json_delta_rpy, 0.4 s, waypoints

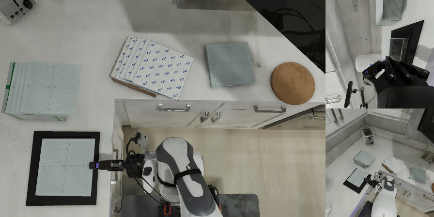R 322 358 117, 2 98 -17, -2 -17 -99, 3. Camera 299 193 990, 23 -7 -97, -2 -100 6

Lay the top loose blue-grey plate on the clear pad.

{"arm": {"position": {"x": -3.8, "y": 4.7, "z": -0.8}, "rotation": {"roll": 0.0, "pitch": -0.8, "yaw": 0.3}, "grip": 0.00}}
